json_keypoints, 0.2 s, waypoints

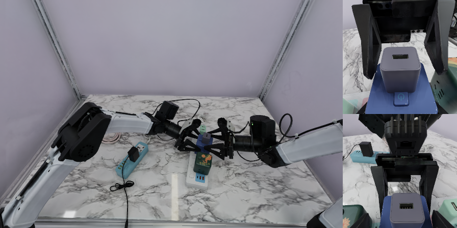R 306 -150 103, 30 92 -27, 95 -31 -2, 69. L 324 -120 67, -32 -90 -30, -94 34 0, 59. Camera -90 1 575, 76 -1 -65, 0 -100 2
{"right": {"points": [270.3, -260.3, 135.0, 263.7, -136.5, 103.5, 348.0, -164.2, 102.1]}, "left": {"points": [362.8, -12.8, 102.5, 286.5, -107.0, 66.8, 361.2, -133.9, 66.4]}}

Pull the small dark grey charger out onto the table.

{"right": {"points": [275.9, -259.2, 140.8, 280.3, -138.0, 110.3, 346.8, -160.7, 110.5]}, "left": {"points": [358.0, -11.7, 88.7, 298.9, -111.1, 51.4, 335.1, -124.2, 48.7]}}
